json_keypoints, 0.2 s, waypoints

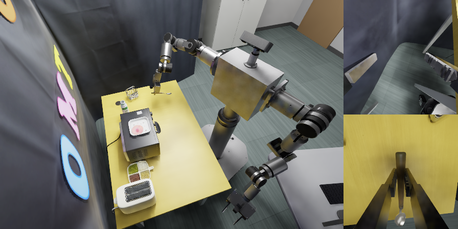R 277 -620 142, 18 -12 -98, -47 -88 2, 11. L 501 446 71, 74 3 -67, 1 -100 -3, 78. Base. Camera 878 362 1283, -39 -48 -79, -77 63 0
{"right": {"points": [256.0, -605.9, 259.0, 284.6, -606.1, 141.4, 270.0, -633.5, 142.0]}, "left": {"points": [411.7, 442.2, 150.9, 501.6, 397.3, 69.0, 500.2, 495.0, 72.3]}, "base": [0.0, 0.0, 0.000]}

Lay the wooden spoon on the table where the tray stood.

{"right": {"points": [246.9, -562.7, 230.5, 266.6, -562.8, 111.7, 257.0, -580.4, 111.8]}, "left": {"points": [411.6, 442.2, 150.8, 501.6, 397.3, 69.1, 500.1, 495.0, 72.3]}}
